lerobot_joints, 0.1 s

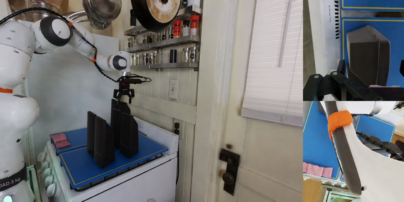R joints 46 25 -25 -90 11 111 -72, 606 279 233, -2 -1 -100, -100 0 2, 87. Camera 72 -646 444, 63 75 -17, 77 -64 3
{"j1.pos": 45.9, "j2.pos": 25.3, "j3.pos": -25.4, "j4.pos": -90.4, "j5.pos": 10.7, "j6.pos": 111.4, "j7.pos": -72.3, "grip.pos": 100}

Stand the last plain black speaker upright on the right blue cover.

{"j1.pos": 45.6, "j2.pos": 26.6, "j3.pos": -24.7, "j4.pos": -93.6, "j5.pos": 11.7, "j6.pos": 117.3, "j7.pos": -74.4, "grip.pos": 99}
